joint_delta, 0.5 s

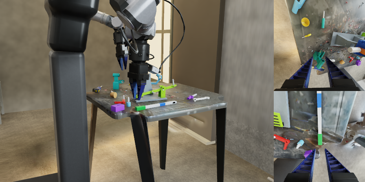R joints -35 -57 63 -121 -48 81 -30, 204 -210 60, 0 -2 -100, 16 -99 2, 32. L joints -36 75 -48 -101 84 61 54, 327 280 124, 6 -25 -97, 9 -96 25, 44. Camera -218 -1180 325, 39 90 -22, 92 -40 0

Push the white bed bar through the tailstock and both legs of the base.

R500499499498500500501501 L533563480320343462501501
